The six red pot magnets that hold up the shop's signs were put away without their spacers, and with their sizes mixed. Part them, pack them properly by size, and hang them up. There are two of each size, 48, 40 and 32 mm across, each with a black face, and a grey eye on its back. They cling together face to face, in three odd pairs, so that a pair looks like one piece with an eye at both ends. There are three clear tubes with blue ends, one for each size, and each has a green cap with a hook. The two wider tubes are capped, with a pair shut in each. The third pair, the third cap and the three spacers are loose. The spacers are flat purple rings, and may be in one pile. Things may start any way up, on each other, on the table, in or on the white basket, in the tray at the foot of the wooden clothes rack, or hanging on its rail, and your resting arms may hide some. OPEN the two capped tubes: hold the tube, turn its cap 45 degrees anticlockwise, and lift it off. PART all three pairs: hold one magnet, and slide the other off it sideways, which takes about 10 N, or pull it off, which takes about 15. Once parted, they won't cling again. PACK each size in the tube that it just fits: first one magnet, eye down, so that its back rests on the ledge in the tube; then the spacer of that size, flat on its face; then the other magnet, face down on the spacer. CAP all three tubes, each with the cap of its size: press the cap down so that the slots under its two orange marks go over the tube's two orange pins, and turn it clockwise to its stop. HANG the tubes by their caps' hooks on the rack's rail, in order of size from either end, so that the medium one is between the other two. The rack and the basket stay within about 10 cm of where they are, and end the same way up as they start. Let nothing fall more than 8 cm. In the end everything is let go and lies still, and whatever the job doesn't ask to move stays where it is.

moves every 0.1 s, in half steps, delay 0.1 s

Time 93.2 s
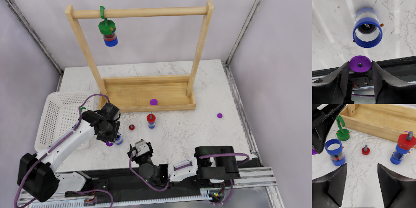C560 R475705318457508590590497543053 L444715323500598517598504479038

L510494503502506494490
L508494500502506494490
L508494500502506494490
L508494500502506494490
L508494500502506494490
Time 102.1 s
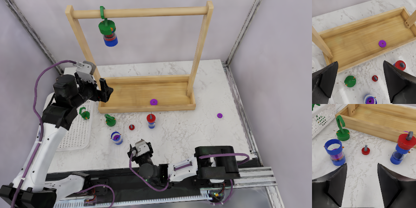C560 R475705318457508590590497543053 L444652369540529587592493460079

L511366587580516471500
L509378585576516470500
L507394581568514472500
L504398574566514472500
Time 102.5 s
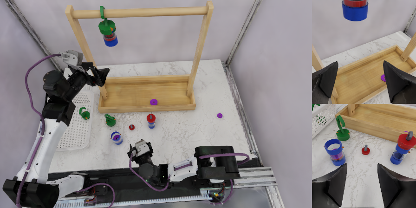C560 R475705318457508590590497543053 L444634380545492589589497454079

L504410564560512475500
L501416556553512477500
L502430542543508482500
L500440532535506486500
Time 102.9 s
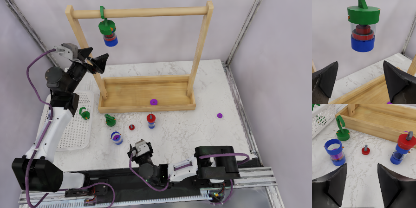C560 R475705318457508590590497543053 L443626391547470583587498451079

L501458516525504491500
L501472510516504493500
L500486508510502495500
L499494510506502496500
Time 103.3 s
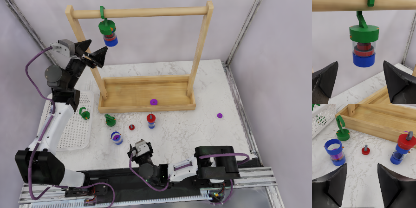C560 R475705318457508590590497543053 L444620391547462580586500449079

L499500512506502496500
L499502512
L497504512
L500504508
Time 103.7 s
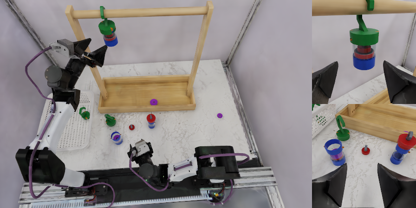C560 R475705318457508590590497543053 L444620393547460579586500449079

hold
hold
hold
hold
